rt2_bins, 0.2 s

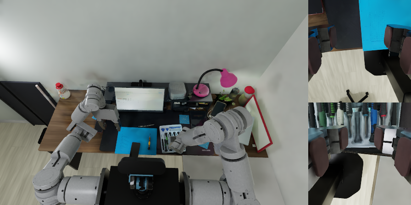R 369 -205 50, 17 2 -98, 6 -100 -1, 56. L 440 270 207, 0 0 -100, -13 -99 0, 96. Camera -104 -39 1334, 57 1 -82, 3 -100 1

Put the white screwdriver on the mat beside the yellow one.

0 127 134 128 128 129 128 81 128 128 128 128 128 128 17
